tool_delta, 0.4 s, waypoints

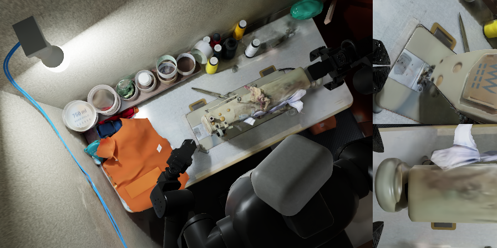R 477 1050 275, 0 100 0, -44 -1 90, 92. L 23 1210 29, 35 77 54, 83 1 -56, 0. Camera 1269, 0 100 8, 100 0 0

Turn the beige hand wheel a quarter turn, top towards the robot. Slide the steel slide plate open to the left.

R499496532501500500495 L518506552500500499500
